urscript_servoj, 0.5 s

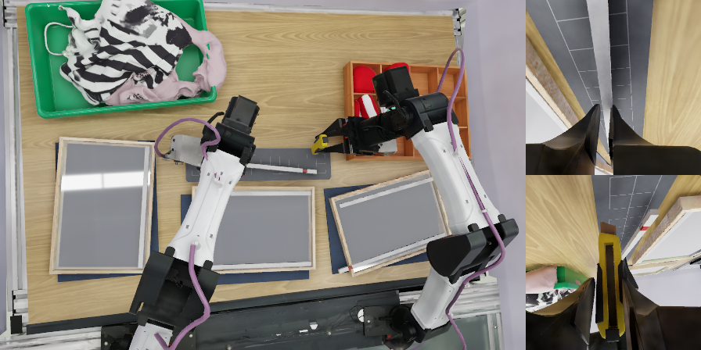R joints 14 135 123 -79 -27 101, 423 -84 92, -15 45 -88, -99 -8 13, 28. L joints -23 125 100 -64 0 -107, 386 109 31, -1 0 -100, 100 -9 -1, 9. Camera 304 199 864, 7 -18 -98, -2 -98 18
servoj([0.2510, 2.3626, 2.1536, -1.3787, -0.4785, 1.7582]) # right
rq_move(180) # right
servoj([-0.3933, 2.1868, 1.7425, -1.1238, 0.0056, -1.8613]) # left
rq_move(231) # left

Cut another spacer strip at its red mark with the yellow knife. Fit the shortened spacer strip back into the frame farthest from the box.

servoj([0.2658, 2.2497, 1.9242, -1.3146, -0.6053, 1.8686]) # right
rq_move(255) # right
servoj([-0.3924, 2.2014, 1.7035, -1.0610, -0.0048, -1.8765]) # left
rq_move(255) # left
